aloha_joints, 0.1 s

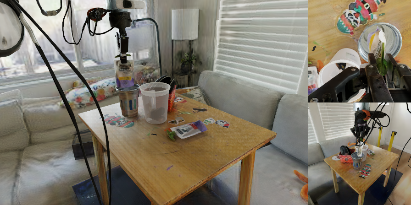R joints 5 17 17 -68 -5 84 50, 602 193 241, -1 1 -100, 48 88 0, 20. Camera 136 -454 391, 64 67 -39, 71 -70 -3
[0.086, 0.301, 0.297, -1.187, -0.089, 1.471, 0.877, 0.22]

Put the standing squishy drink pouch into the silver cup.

[0.118, 0.368, 0.297, -1.058, -0.118, 1.408, 0.927, 0.00]
